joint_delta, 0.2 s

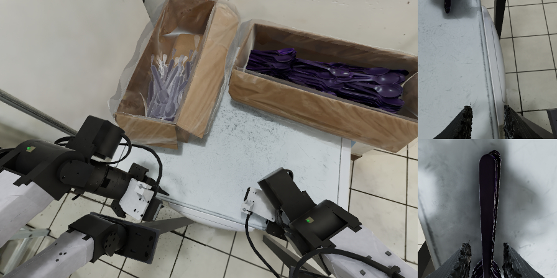R joints 44 83 32 -32 0 -38, 156 -124 43, 9 7 -99, 98 -16 8, 27. L joints -5 60 36 -68 39 96, 120 154 153, -8 -62 -78, -98 18 -4, 27. Camera 131 -10 613, 31 18 -93, 22 -97 -11

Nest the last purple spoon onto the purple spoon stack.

R500488514475500500501 L500500500500500500499
